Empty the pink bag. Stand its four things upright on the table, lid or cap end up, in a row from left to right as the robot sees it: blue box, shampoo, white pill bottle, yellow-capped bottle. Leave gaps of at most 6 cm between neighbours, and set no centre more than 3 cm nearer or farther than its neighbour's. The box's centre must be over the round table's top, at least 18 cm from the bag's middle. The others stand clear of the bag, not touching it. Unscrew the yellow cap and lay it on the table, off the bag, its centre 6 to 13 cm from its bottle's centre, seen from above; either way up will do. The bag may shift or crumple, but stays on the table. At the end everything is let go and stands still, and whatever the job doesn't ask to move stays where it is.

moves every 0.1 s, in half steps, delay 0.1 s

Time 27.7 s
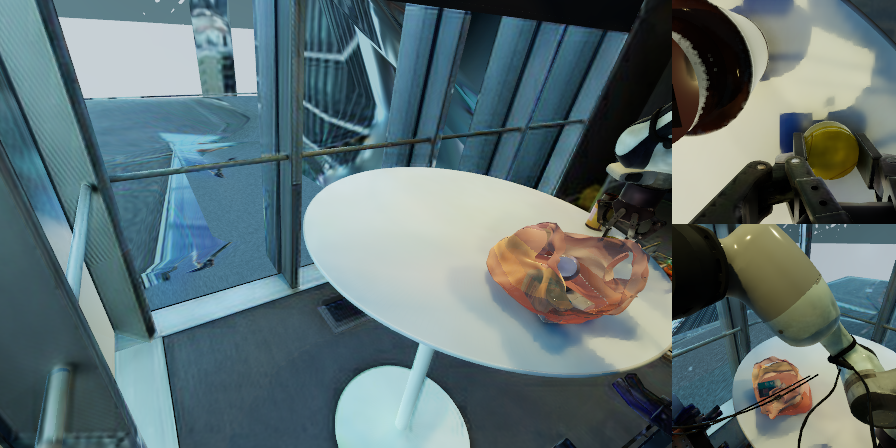C531 R693613428500600500556500417040e663484332

hold
hold
R500500500500500500517
R501498502500500500517
R501496502500500500517
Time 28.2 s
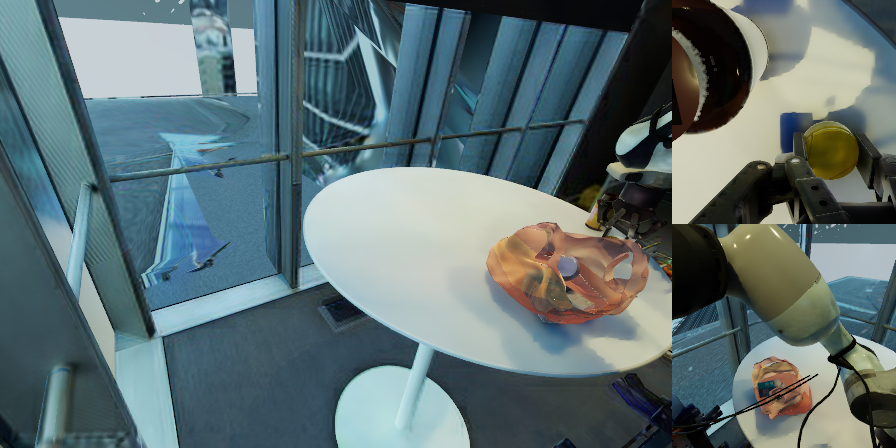C531 R693613428500600500556500417043e663484332

R501496502500500500511
R499474496
R499450490
R492418479
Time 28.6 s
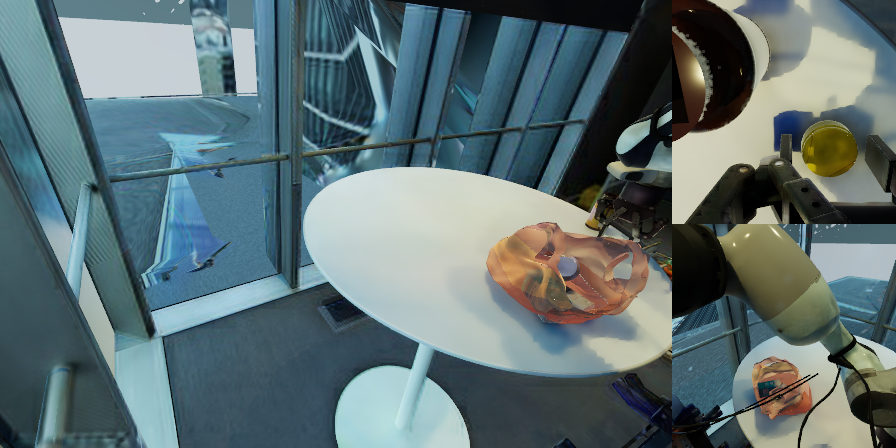C531 R693612428500600501556501417057e663483331

R489392468
R469376446500498500500
R451370428502498499500
R439376415502498499500
